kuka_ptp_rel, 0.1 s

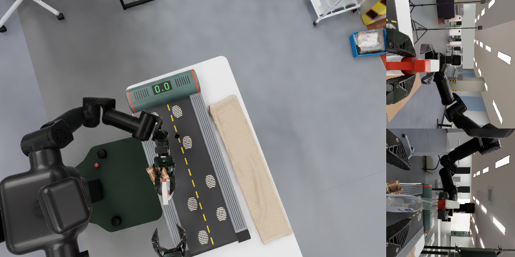R joints 11 -54 3 -97 -53 -15 82, 319 -205 243, 1 100 1, 100 -1 1, 85. L joints -21 28 -30 -107 33 16 -65, 352 -82 277, -18 -98 -1, -98 18 2, 30. Camera 490 21 1477, 4 12 -99, 97 -25 1

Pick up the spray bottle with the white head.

R: PTP_REL {A1 -0.06, A2 -0.36, A3 0.34, A4 0.08, A5 -0.27, A6 -0.32, A7 -0.13}
L: PTP_REL {A1 -1.70, A2 -2.13, A3 -1.96, A4 2.89, A5 -0.78, A6 -1.13, A7 -2.21}
L: GRIP(0.0)
